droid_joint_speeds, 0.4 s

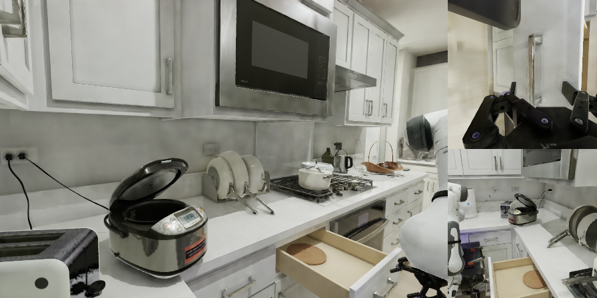R joints -65 34 -18 -130 74 115 -61, 214 -406 -128, 74 26 -62, 65 -1 76, 79. Camera -2 572 431, 80 -60 -8, -60 -80 1

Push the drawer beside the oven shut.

[0.06, -0.04, 0.00, -0.02, -0.03, 0.03, 0.06, 0.10]
